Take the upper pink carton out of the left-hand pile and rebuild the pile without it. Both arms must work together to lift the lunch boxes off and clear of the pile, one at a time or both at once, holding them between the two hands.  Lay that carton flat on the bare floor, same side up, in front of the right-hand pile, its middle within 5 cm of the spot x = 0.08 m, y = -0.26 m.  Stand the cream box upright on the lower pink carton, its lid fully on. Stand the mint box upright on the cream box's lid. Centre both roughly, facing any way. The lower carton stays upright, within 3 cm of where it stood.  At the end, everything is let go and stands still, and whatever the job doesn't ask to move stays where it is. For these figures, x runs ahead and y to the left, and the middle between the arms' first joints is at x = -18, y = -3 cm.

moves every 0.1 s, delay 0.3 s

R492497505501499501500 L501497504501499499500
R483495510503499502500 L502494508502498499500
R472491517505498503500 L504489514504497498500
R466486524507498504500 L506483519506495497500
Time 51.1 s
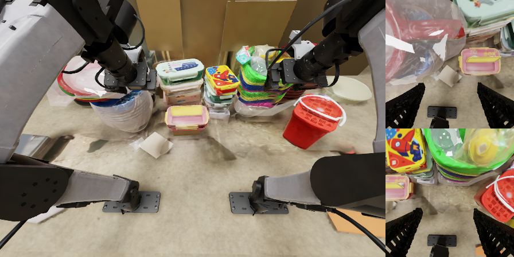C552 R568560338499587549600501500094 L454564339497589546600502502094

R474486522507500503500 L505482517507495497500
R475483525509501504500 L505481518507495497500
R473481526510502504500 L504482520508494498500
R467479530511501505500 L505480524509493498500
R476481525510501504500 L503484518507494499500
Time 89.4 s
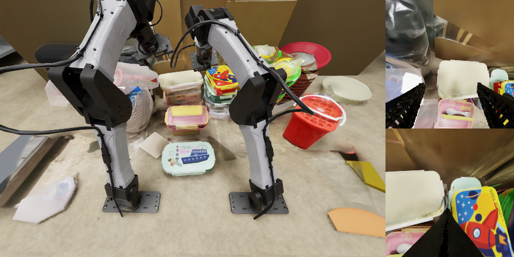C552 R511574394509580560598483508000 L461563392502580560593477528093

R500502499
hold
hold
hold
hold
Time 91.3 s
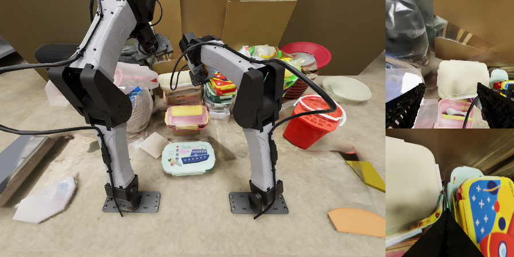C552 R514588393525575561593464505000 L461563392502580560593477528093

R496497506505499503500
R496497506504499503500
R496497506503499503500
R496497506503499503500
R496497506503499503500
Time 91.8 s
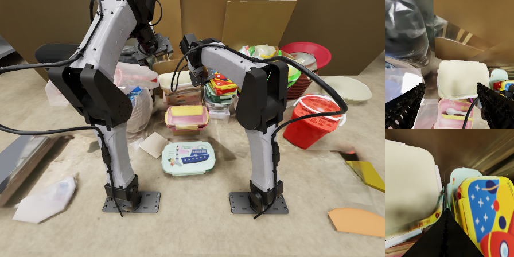C552 R514588394525573563593464504000 L461563392502580560593477528093

R496497506503499503500
R496497506503499503500
R496497505503499503500
R496497504502499503500
R496497503501498503500
R496497502501498503500
R498498501
R499498500
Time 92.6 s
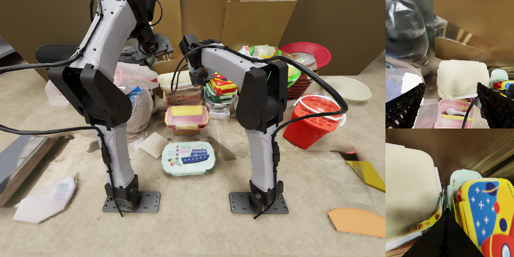C552 R513588395525572565594465503000 L461563392502580560593477528093

R499498499
R499497498
R498498498
R499497498
R499498498
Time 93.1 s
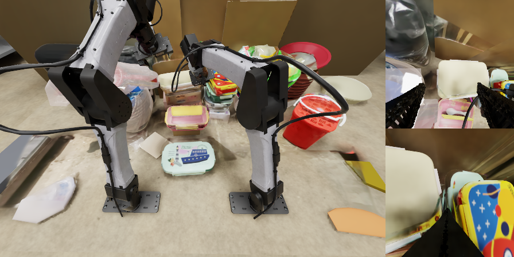C552 R513588396523572565594466504000 L461563392502580560593477528093

R499498498
R499498498
R500498499
R500498499
R500498499
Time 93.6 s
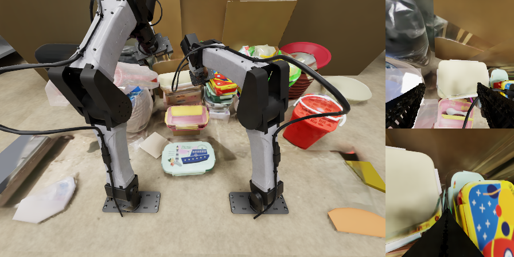C552 R513588395522572565594467504000 L461563392502580560593477528093

R500498499
R500498499
R500498499
R494498497
R489498496
R488497496
R485498495
R487500496
R489502497
R490504498499503499500
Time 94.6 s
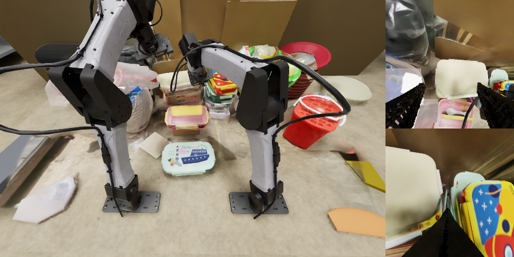C552 R510586394521572566594467506000 L461563392502580560593477528093

R490505499499503499500
R491509500499503499500
R498516501497504498500
R504520502496505496500
R507520504496505496500
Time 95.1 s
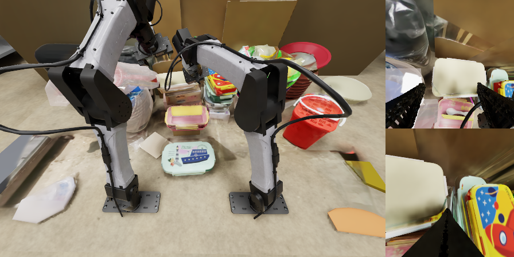C552 R504582392517571569595469508000 L461563392502580560593477528093

R507519504496505496500
R506519504496505496500
R506519505496505496500
R507518504497505496500
R508513502498504497500
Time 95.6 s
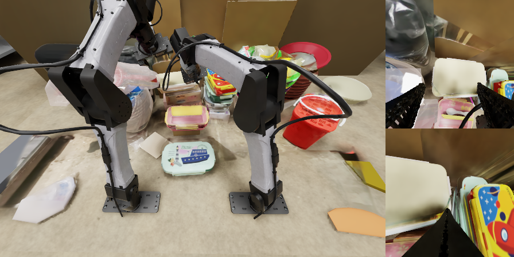C552 R503582392517571568595470507000 L461563392502580560593477528093

R507513500497503497500
R506513500497502496500
R504513499497501497500
R504512499497500497500
R504512499496500498500
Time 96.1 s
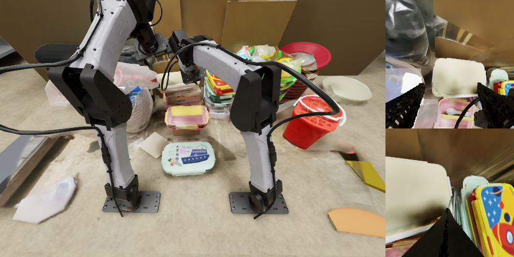C552 R503584393520571568595469504000 L461563392502580560593477528093

R504513499496500498500
R502512499496500498500 L492499501500504500500
R500512499497499499500 L483497502501507500500
R490513495496497501500 L476496503501510500500
R481515492495495502500 L478495503501512501500
R482515491494495502500 L490494501502511501500
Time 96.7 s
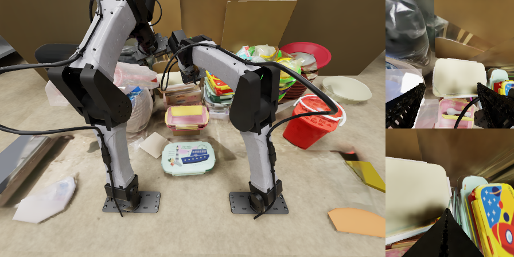C552 R503584393521570568595468504000 L458563392503580559593476527093

R477516490494494503500 L501495500501510501500
R472516489494493505500 L506500498500507500500
R468516487493492506500 L506500498500505500500
R465516486493491507500 L504502498499504500500
R463517485492490507500 L504502498499504501500
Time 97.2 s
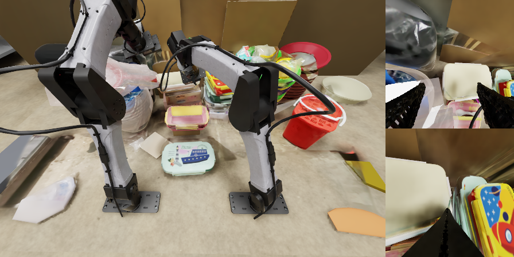C552 R503584393522570568594467502000 L451561394507579561595476521093

R462517484492489508500 L503502498499504501500
R461518484492489508500 L503502498
R461518483491489508500 L502502498
R460518482491488508500 L501502498
R461518483491488508500 L501502498
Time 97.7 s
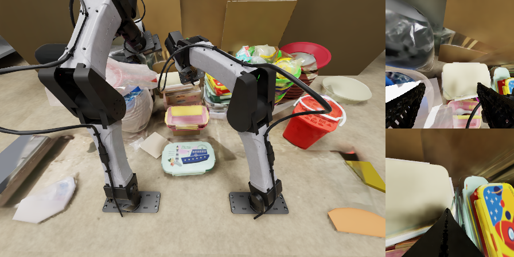C552 R501584392522570569595468502000 L452561394508579560595476518093

R466518484491489507500 L501502498
R468518485491490507500 L500502499
R468518485491490507500 L500501499
R468518485491490507500
R468518485491490507500
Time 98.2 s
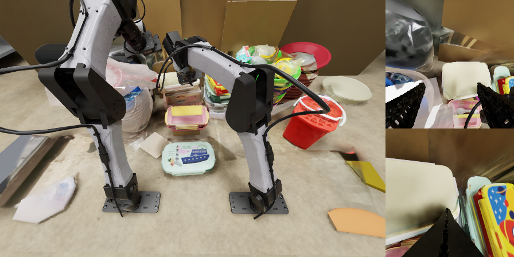C552 R499584392520570569595469504000 L452561393509580560596477517093

R468518485491489507500
R468518485491489507500
R468518485492489507500
R474506489495491507500
R481494492499494506500
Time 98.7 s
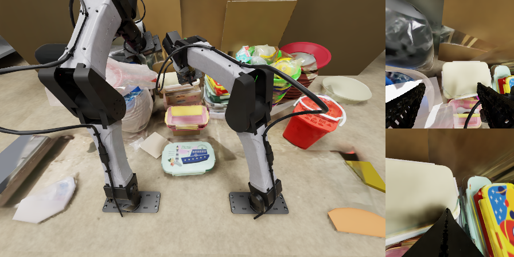C552 R499584392520570569595470504000 L452561393509580559596477517093

R487482496502496506500
R493470500506498506500
R499465502504497508500
R506461504502497509500
R517470507498497510500
R529483509494497510500
R530497507491497508500
R522500504492495507500
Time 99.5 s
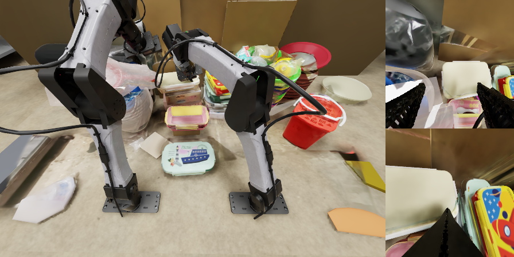C552 R500577393515571569597475504000 L452561393509580559596477517093

R506498501495493506500
R496496498498492505500
R490499499500493504500
R491503500501494503500
R492503502502495503500
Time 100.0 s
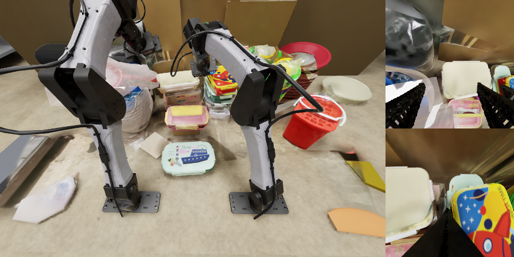C552 R512582396514580559598481503000 L452561393509580559596477517093

R491493504505495504500
R491485506507495505500
R491483506508495505500
R491483506507495505500
R491483505507495505500
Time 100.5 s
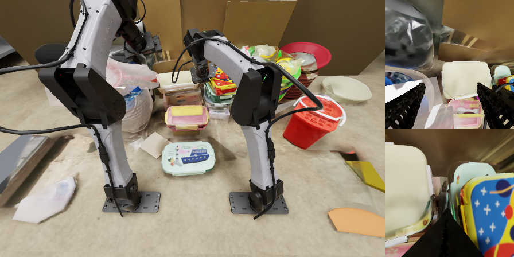C552 R512590394516583554598478505000 L452561393509580559596477517093

R491481505508495505500
R492482505507495505500
R492482505507495505500
R492483505507496505500
R491483505507496505500
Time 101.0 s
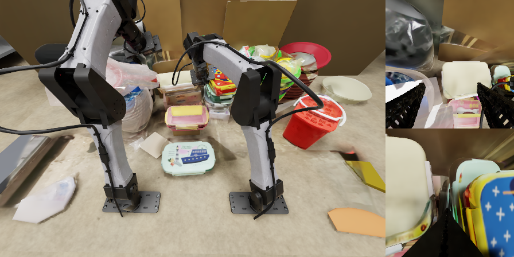C552 R512592394516583554597478505000 L452561393509580560596477517093

R492483504506496504500
R492483504506496504500
R492483505506496504500
R492483504506496504500
R492483505506496504500
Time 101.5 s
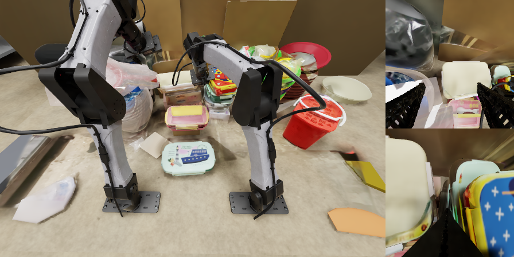C552 R512592394515583554597478505000 L452561393509580560596477517093

R487468503509494505500
R482453502512493505500
R479452501512492505500
R476451499512492505500
R479464496508493503500
R483474495505494502500
R485481496504494502500
R485488497503495502500
R487493498502496502500
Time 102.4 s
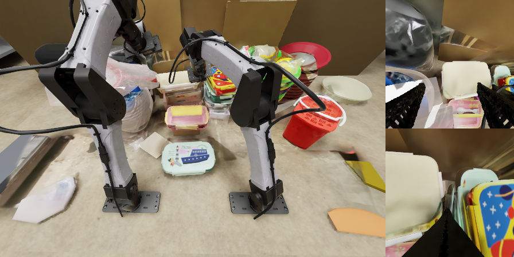C552 R508586394512581558598479508000 L452561393509580560596477517093

R489496498501496501500
R489498498500496501500
R489499498500496501500
R489500498500496502500
R488500498499496503500
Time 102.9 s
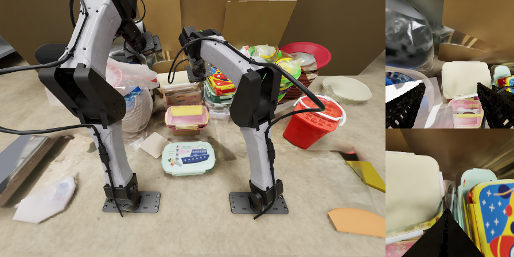C552 R508588394515581557597477507000 L452561393509580560596477517093

R489502498499497503500
R489502498499497503500
R488500498499496503500
R487499498499496504500
R487498499500496504500
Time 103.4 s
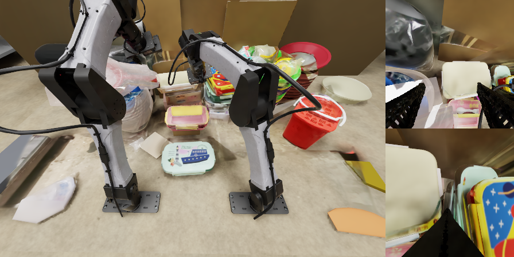C552 R509589394517581556597475507000 L452561393509580560596477517093

R486497499500496505500
R486496499500496505500
R487496499500496505500
R487496499500496505500
R488497499501496504500
R489497499501497504500
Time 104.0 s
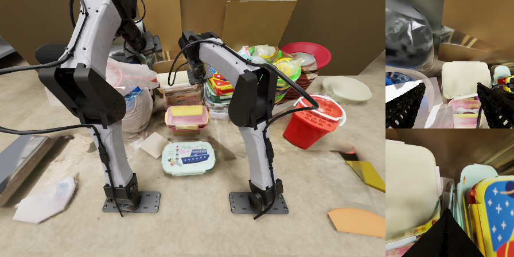C552 R509589394517581555596475507000 L452561393509580560596477517093

R490497500501497503500
R490497500501497503500
R488494499501497503500
R486491498501497503500
R488491498501498502500
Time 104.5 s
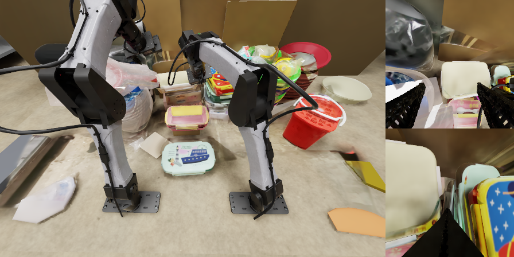C552 R509589394516582555597476508000 L452561393509580560596477517093

R494493499
R514489503504504497500
R530484508506508494500
R533482508507508494500
R534479509508509494500
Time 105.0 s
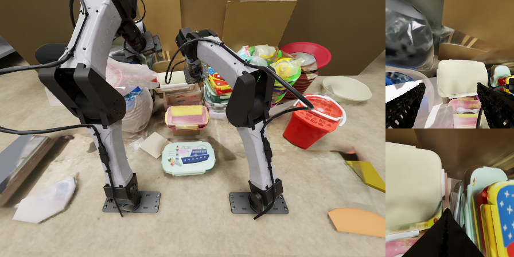C552 R504588393510583555597480512000 L452561393509580560596477517093

R528465508512509499500
R524449508516509504500
R516436509520509510520
R510425508522509515520
R510432507520508513514
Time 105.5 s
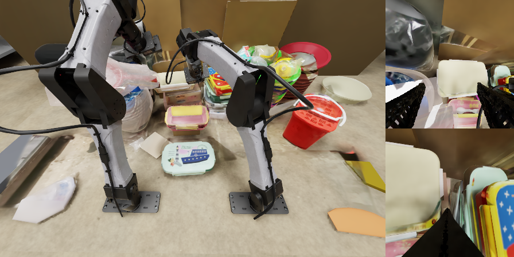C552 R505588394510582556597481511000 L452561393509580560596477517093

R504435510522508516540 L502500500
R502439511522508517540 L504501499
R505444510520508515521 L503501499
R503448509520507515535 L503502499
R501453509520507515535 L505502499500501500500
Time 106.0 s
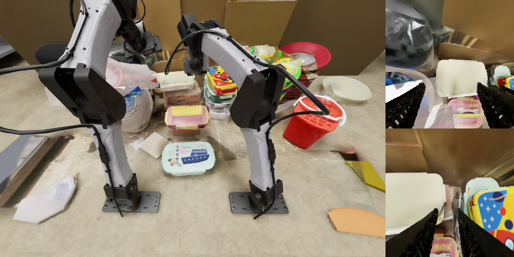C552 R501576396499575566600496506058 L452561393509580560596477517093

R501457508519507514518 L506502499
R502455508518507513500 L506502499
R504455507518507512500 L504502499
R506458506517507512500 L504502499500501501500
R507460505517507512500 L503501499
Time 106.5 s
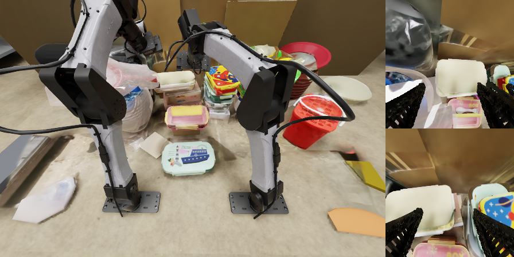C552 R496572398488566574599511505093 L453562393509580559596477516093

R506460505517507512500 L504500499
R506460505517507512500 L503500499
R508459505516506510500 L503500499
R511458504515506508500 L502500499
R515457503514507506500 L502499499
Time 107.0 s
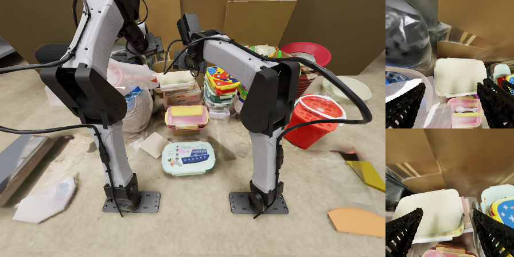C552 R492572399483561578598520506093 L454562393510581558596477516093

R517458502512507505500 L502498499
R517460501511507504500 L502497499
R518462500511507504500 L501496500
R517465500510507503500 L500492500
R516474502507506502500 L499490500503500500500
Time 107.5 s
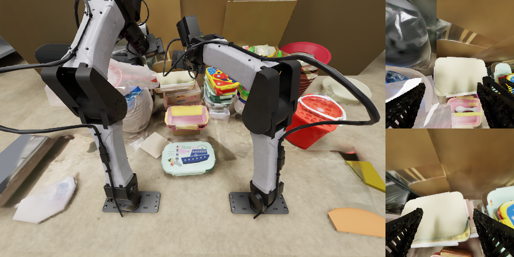C552 R491571399480557580597524507093 L455564393510582557596477516093

R512486504504505500500 L499491499
R507499504501503499500 L499492498
R504503503 L499492498
R502504502 L499493499
R502504502 L499495500
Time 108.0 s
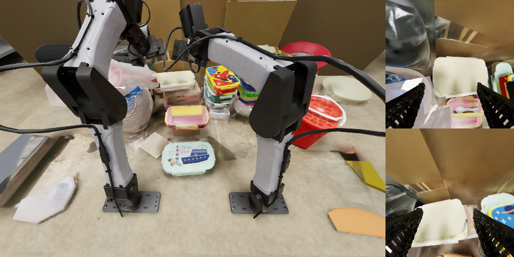C552 R494561399482548586596527505093 L455564393510581557596477515093

R501504501 L500498500
R500504501
R499504500 L499503500
R499504500 L499503500
R498504500 L499503500
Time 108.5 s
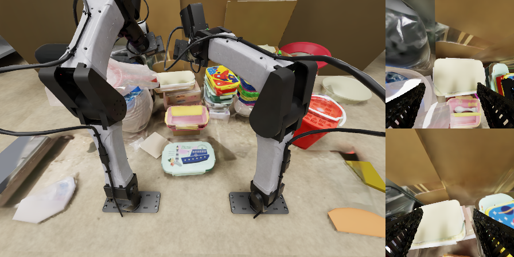C552 R495561399483548586596527504093 L455562393510580559596477515093

R499504500 L499503500
R499503500 L499503500
R499503500 L499503500
R499503500 L500504500
R499503500 L500505499
R499503500 L500506499
R499503500 L500505499
R499503500 L500505500
R497512504497500499500 L499513505
R496521508495500498500 L498520511497499501500
R494532514493500497500 L496531520497499502500
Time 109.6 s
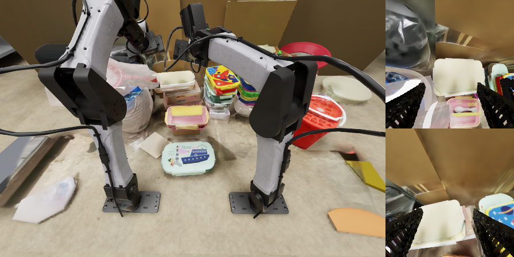C552 R495561399483548586596527504093 L455561392510580560596477515093

R492539518492500497500 L495535529498499503500
R494526513494500498500 L496532527499499503500
R495521508494500499500 L495535526498499502500
R496516505494499500500 L494532522498499502500
R496514505495500500500 L493526519
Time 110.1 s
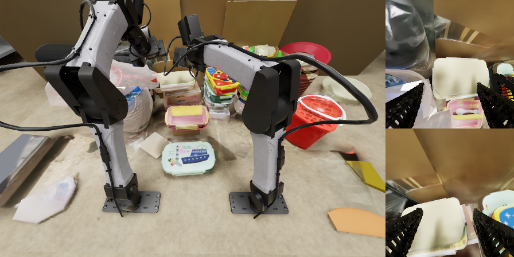C552 R493573404486554583597523502093 L455569396509583556596478516093

R497519503493500500500 L493528516497499502500
R498520501493500500500 L493528513497499501500
R498518500493500500500 L494527512497499501500
R499513500494500500500 L494522511
R499513500494500500500 L495520510498500501500
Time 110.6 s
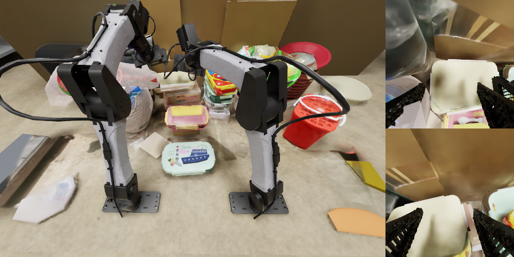C552 R492579405486559580597522501093 L455577399509585552596479518093

R499512500495500500500 L495521510498500501500
R499512500495500500500 L495523510497500500500
R499512500495500500500 L495523509497500500500
R499514499494500500500 L496524509497500500500
R499512499495500500500 L497520508
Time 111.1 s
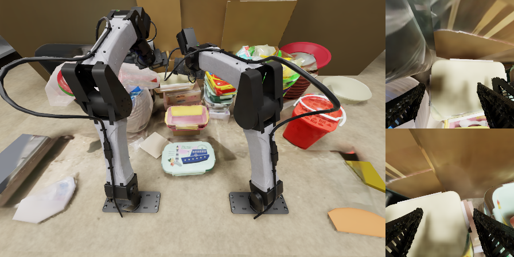C552 R492582405486561578598522500093 L455580399509586550596480518093

R499508499496500500500 L497518508
R499505499497500501500 L497515508
R499505499497500501500 L497515508
R499505500497500500500 L497514508
R499505500497500500500 L497514508
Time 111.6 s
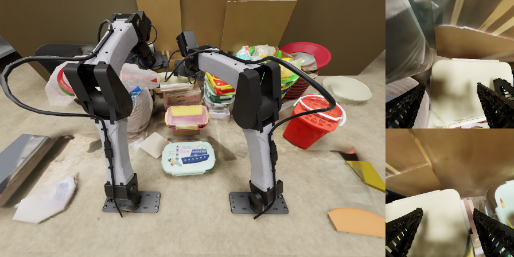C552 R492585405486563576598522500093 L454582400508587548596480519093

R499504500 L498513507
R500503499 L499508504
L501503502
L501498501
hold
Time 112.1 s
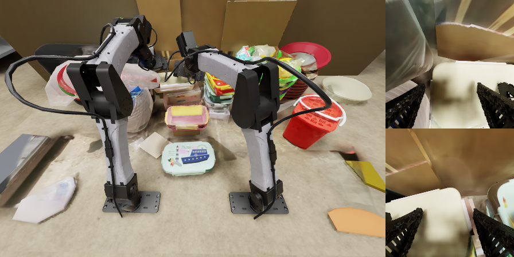C552 R492586405486565575598522499093 L453586402508588547596481520093

hold
hold
hold
hold
hold
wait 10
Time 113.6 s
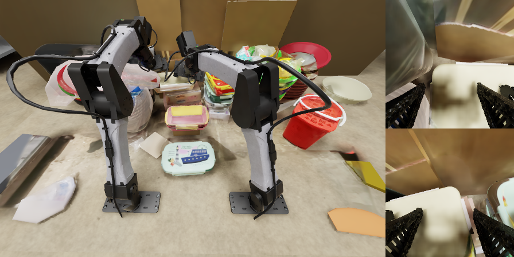C552 R492586405486565575598522499093 L453586402508587548596481519093

hold
R502499501500500502490 L510501500499501498500
R505500500500500504490 L520501501500502496500
R507500500500500506483 L529502501500503495500
R508501499501500507488 L532504502500503494500
R508500496500500506493 L529504502500503494500
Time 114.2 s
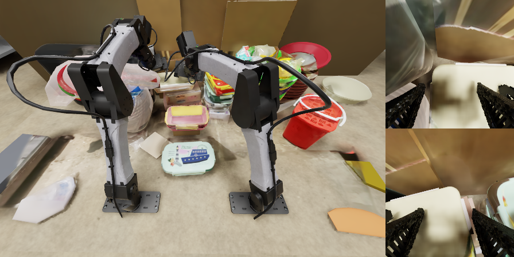C552 R492586405486565574597522499084 L453585402508587549596480519093

R507501494499500503500 L526504503500502494500
R507500494 L525504502500503494500
R501499492499500501500 L520504502500502492478
R497499491499499502500 L516504501500502490478
R492498489499497502500 L515504500501503488488
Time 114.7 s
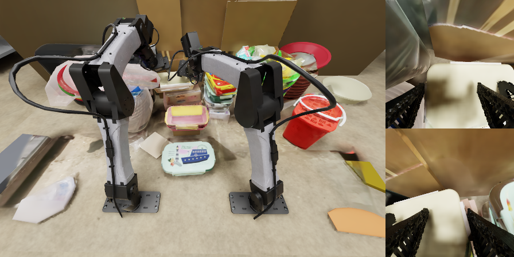C552 R492586407481563575596529500072 L456585402509587549596479518093

R487498488499496502500 L513503500501503488500
R487495488499496502500 L515498500502503489500
R487492488499496502500 L516493500502503490500
R486489488499496502500 L518492499503503491500
R486486487499496502500 L518491500503503491500
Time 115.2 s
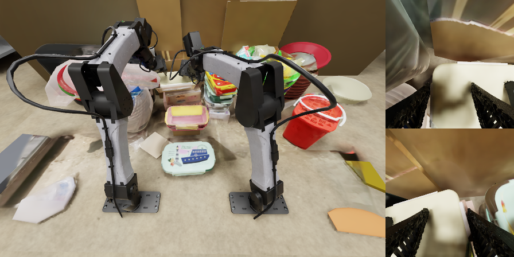C552 R494586408482563575596530498072 L455587402512587548595476519072

R486486488500496502500 L517492500503503491500
R485487489500496503500 L516492499502502492500
R485487490501496503500 L515492499502502492500
R485487491501496503500 L515492499502502493500
R485487491501496503500 L514492499502502493500
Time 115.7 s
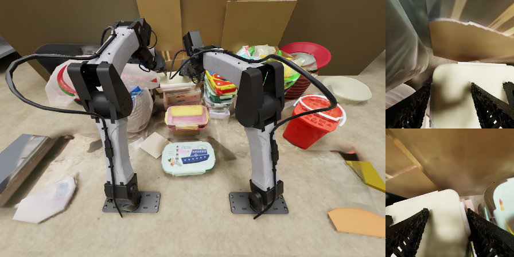C552 R495586407482565574596529498072 L455587402514587548595475519072

R484487491501496503500 L514493499502502493500
R485487492502496503500 L513493499502502494500
R484487492502495503500 L512493499501502495500
R483487492502495504500 L511494499501502496500
R483487492502495504500 L510494498501502496500
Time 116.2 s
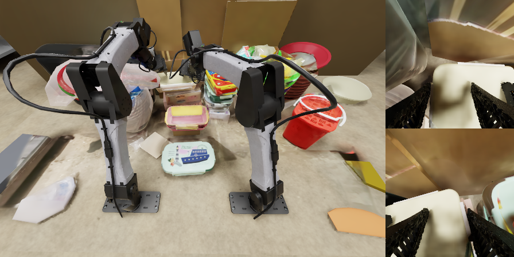C552 R495586407483565574596528497072 L456587403516586549594472518072

R483487492502495504500 L510494498501502497500
R489474493505496504500 L503492500502501500500
R495460494509498505500 L495491501502499504500
R500451495511499505500 L491489502503498506500
R498457496510498505500 L491491502503499506500
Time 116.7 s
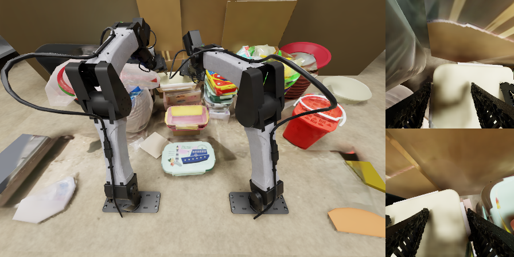C552 R496586407484565574596528496072 L456587403517586549594471519072

R497468497508498504500 L492492501502499506500
R496481499505499503500 L492493501502499506500
R496489500504499502500 L492494501502499506500
R496492501503499502500 L493495501502499505500
R495495501502499501500 L493496501501499505500
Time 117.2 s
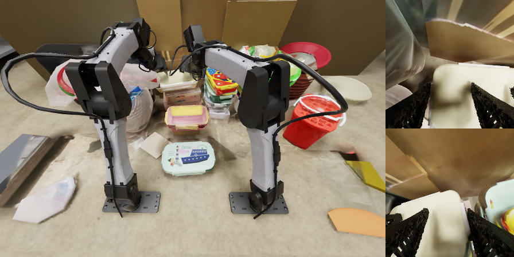C552 R496581406483563576596529497072 L456587403518585549594470518072

R481492499503494505500 L504488500503502500500
R468489496504490509500 L516479498504504495500
R468485496505490509500 L516476498505504495500
R468482495506490510500 L516473498506504495500
R468476494507490511500 L514467497507504495500
R467470494508490512500 L513461497508505496500
R467465493509489512500 L513455497510505496500
R467459492511489513500 L512451497511504496500
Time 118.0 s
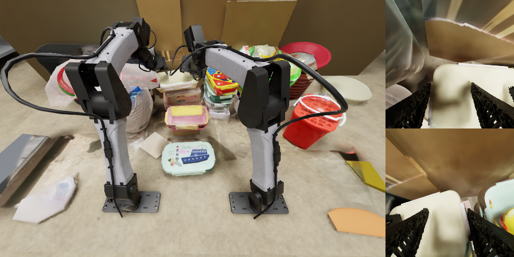C552 R497581406483563576596529497072 L457586402519585549593468519072

R467453491512489514500 L512452495511505496500
R469449490513490514500 L513454494510505496500
R469448489513490514500 L513456494509505497500
R469450489513489514500 L513459493508505497500
R469458490511489513500 L513468493506505498500
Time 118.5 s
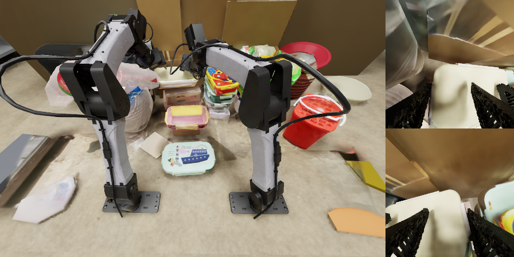C552 R496577406482560578595531498072 L456578403521581555592464518072

R469465490509489512500 L513477493504506498500
R469470491508489511500 L513482493503506499500
R468471491508489511500 L513483493503506499500
R469471491508489511500 L513484494503506499500
R469471491508489511500 L513484494503506499500
